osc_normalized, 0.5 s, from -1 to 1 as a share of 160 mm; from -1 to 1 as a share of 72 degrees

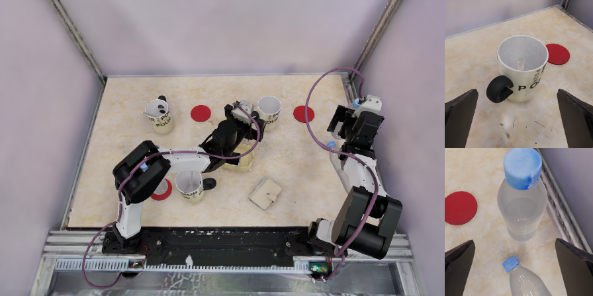R 382 -438 167, 88 -28 -39, -32 -95 -2, 89. L 405 -107 173, 84 -53 -6, -53 -84 7, 89. Camera -150 -35 966, 48 4 -88, 2 -100 -4

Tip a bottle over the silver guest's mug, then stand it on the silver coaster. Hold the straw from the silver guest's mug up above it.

[-0.003, -0.001, -0.004, -0.004, -0.001, -0.001, -0.99, -0.001, -0.003, -0.006, 0.000, 0.003, -0.002, -1.00]
